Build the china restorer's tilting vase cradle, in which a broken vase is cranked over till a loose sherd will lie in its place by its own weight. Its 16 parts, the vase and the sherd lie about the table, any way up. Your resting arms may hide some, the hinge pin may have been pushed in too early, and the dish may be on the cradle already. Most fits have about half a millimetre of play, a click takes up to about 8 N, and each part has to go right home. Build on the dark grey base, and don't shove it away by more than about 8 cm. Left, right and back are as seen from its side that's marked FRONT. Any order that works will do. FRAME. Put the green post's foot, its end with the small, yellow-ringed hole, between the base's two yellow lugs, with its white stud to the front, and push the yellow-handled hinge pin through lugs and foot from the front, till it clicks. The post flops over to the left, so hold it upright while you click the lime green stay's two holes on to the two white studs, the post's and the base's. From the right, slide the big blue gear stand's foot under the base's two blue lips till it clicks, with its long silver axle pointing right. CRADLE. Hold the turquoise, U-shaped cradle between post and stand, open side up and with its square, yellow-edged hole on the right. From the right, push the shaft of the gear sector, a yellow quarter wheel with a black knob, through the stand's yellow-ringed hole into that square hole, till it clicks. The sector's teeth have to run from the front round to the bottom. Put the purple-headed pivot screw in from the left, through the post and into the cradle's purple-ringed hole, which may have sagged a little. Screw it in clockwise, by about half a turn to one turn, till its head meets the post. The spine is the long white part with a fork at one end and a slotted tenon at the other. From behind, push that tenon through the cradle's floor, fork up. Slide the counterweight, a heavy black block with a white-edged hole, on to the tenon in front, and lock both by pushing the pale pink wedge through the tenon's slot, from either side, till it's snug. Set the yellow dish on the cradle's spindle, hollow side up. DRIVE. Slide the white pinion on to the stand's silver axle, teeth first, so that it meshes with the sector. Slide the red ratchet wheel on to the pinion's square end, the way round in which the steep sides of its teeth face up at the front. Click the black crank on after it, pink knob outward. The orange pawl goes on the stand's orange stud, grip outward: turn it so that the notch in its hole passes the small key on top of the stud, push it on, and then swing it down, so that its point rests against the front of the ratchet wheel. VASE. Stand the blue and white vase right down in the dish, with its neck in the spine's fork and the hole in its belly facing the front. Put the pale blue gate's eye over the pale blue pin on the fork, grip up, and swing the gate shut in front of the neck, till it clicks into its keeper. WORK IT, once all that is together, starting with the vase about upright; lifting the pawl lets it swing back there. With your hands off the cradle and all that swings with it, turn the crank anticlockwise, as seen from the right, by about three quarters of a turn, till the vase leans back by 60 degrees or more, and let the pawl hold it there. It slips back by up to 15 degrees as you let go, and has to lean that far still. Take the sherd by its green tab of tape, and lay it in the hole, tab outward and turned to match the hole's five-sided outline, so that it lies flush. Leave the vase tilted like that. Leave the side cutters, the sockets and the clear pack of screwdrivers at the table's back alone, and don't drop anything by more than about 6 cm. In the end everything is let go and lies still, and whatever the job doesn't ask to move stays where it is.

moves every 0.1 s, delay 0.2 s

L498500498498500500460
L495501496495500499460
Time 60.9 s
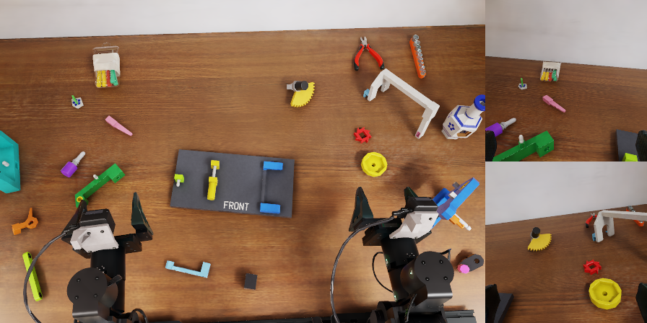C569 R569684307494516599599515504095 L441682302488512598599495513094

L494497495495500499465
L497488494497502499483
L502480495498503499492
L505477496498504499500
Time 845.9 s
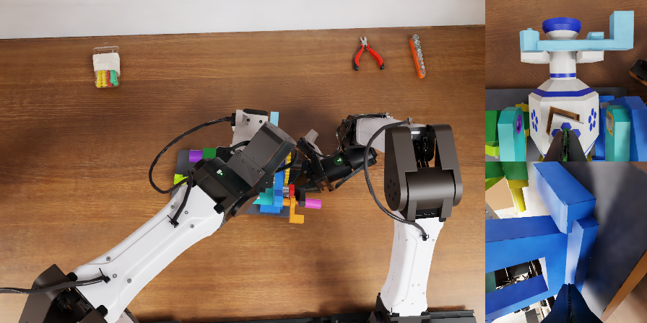C569 R525721318412538470540592500000 L505683325506580560599500489003

R488494504500501505500
R488494503500501505500
R488494503500500506500
R488493503501500506500
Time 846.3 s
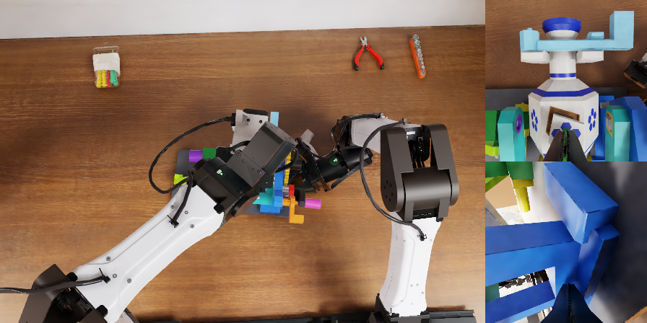C569 R524720318412537469539592500000 L505683325506580560599500489003

R488494504501500506500
R488494504501500506500
R488494504501500506500
R488494504501500506500
R488494504501500506500
R488494504501500506500
R488494504501500506500
R488494504501500506500
R488494504501500506500
R488494504501500506500
R496495503501501504500
R502497503501501504500
R506498502501501503500
R506498503
R510500503
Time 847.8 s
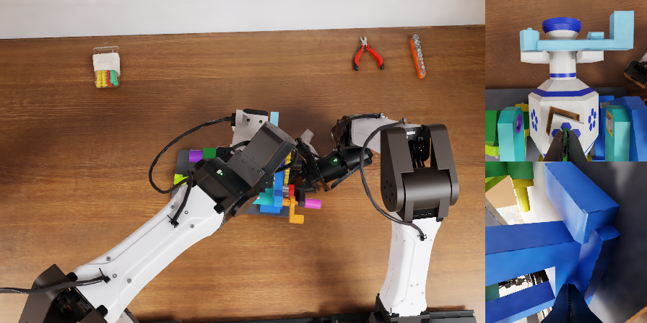C569 R524720318412537469539592501000 L505683325506580560599500489003

R512502503499501500500
R514504503
R516507503
R517509504500501497500
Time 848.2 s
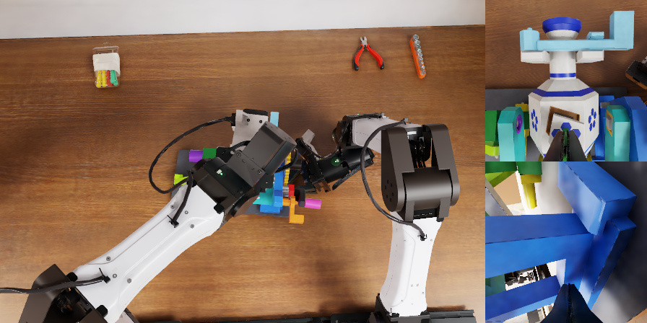C569 R525719317411535469536593501000 L505683325506580560599500489003

R517510503500500496500
R515510501499499496500
R513510501499499496500
R511510502499499497500
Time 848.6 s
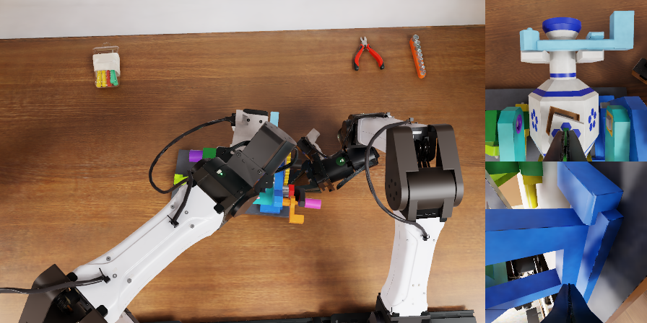C569 R527718317411535471536593501000 L505683325506580560599500489003

R510510502499499497500
R510510502499499497500
R510510501499500496500
R509510500498500497500
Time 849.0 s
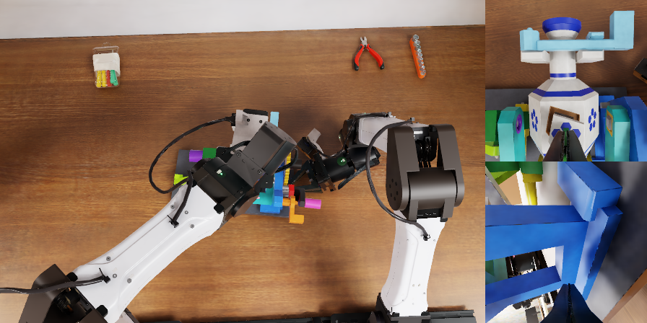C569 R527718318411535470536593502000 L505683325506580560599500489003

R505508499498500498500
R502506499
R501502500
hold
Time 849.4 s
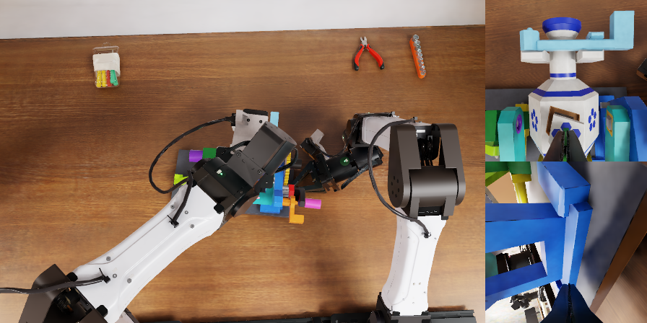C569 R530720318412537470538592501000 L505683325506580560599500489003

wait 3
L498502501500499500498
L497504503
L496504503499498500498
L497504504
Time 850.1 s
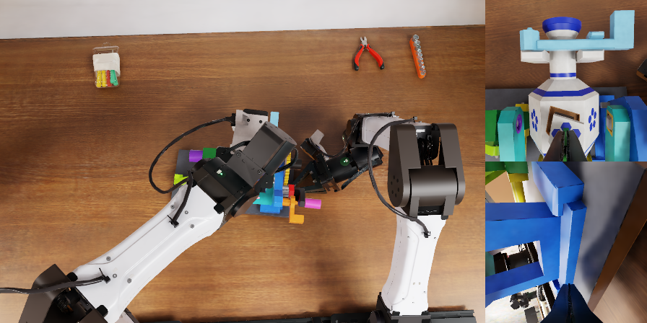C569 R530721318412537470539592501000 L505684325506580560599500489003

L499503504
L499503504
L499503504
L499502504
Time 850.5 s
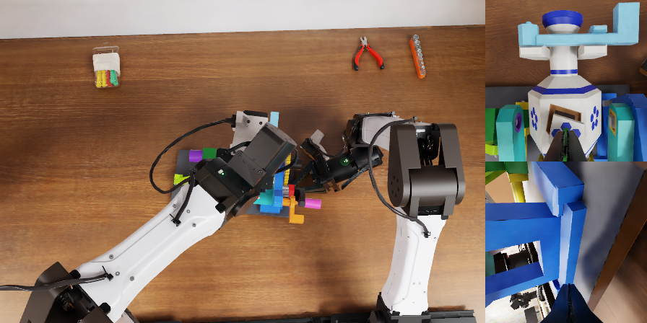C569 R530721318412537470539592501000 L505685325506581559599501489003

L499501504
L499500504
L499500504
L499500504
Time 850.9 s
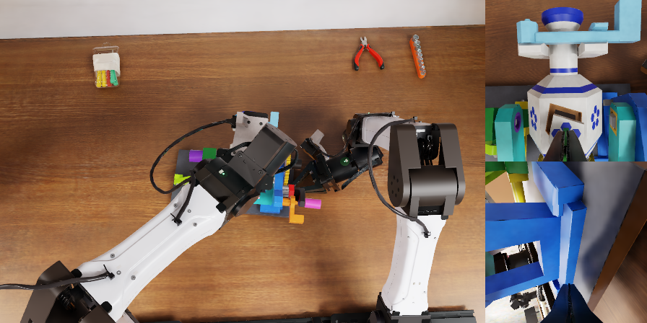C569 R530721318412537470539592501000 L505685325505581559599501489003

L499501503
L499501502
hold
hold
